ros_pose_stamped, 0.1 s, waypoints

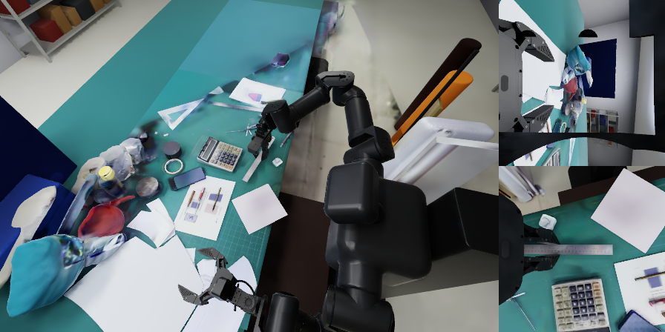R 388 -380 40, 1 0 -100, 98 -22 1, 27. L 485 233 212, 96 -14 -25, -15 -99 0, 108. Camera 250 319 1037, 15 -53 -84, -96 -28 1
right_pose: {position: {x: 0.3880, y: -0.3801, z: 0.0398}, orientation: {x: 0.781, y: 0.624, z: 0.007, w: 0.002}}
right_gripper: {position: 0.0271}
left_pose: {position: {x: 0.4846, y: 0.2330, z: 0.2124}, orientation: {x: 0.787, y: -0.059, z: 0.612, w: 0.046}}
left_gripper: {position: 0.1078}

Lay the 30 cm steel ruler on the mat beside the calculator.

right_pose: {position: {x: 0.3861, y: -0.3807, z: 0.0198}, orientation: {x: 0.781, y: 0.625, z: 0.002, w: 0.000}}
right_gripper: {position: 0.0414}
